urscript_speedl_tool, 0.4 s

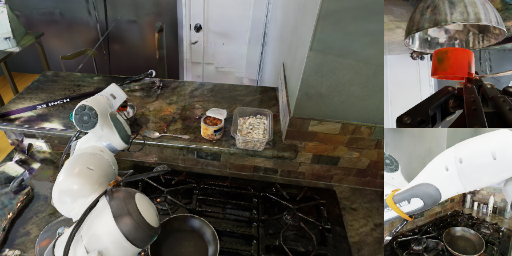R -294 601 947, -3 41 91, -100 -7 0, 5. Camera 882, 0 61 79, 100 0 0

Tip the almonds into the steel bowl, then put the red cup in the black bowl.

speedl(in_tool([0.000, 0.000, 0.000, 0.00, 0.00, 0.00]), a=5)
rq_move(255)
